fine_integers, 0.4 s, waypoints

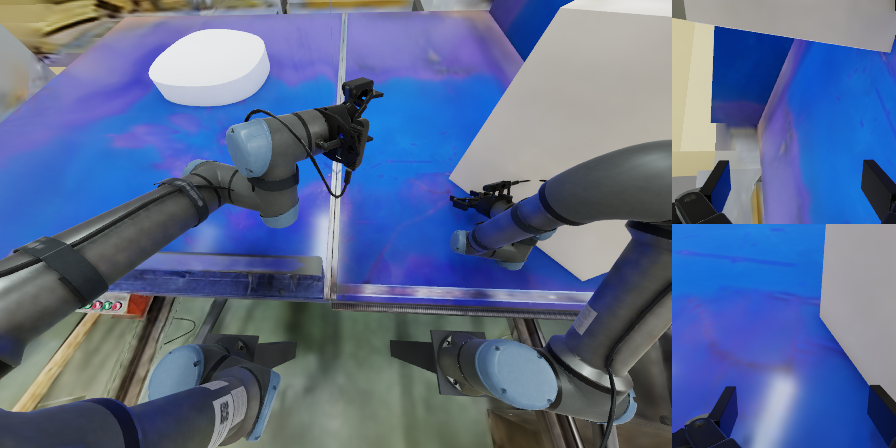R 570 -491 29, 78 25 -57, 27 -96 -5, 87. L 505 -84 438, 63 -72 -29, -29 14 -95, 87. Camera 70 1 749, 47 2 -88, -1 -100 -3
57027,-49082,2938,-26187,-3277,-13597,8719,50544,-8431,43752,-9330,20830,-16138,8687

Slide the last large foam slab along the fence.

57655,-49672,3078,-26222,-3052,-13790,8759,50544,-8431,43761,-9329,20830,-16141,8729
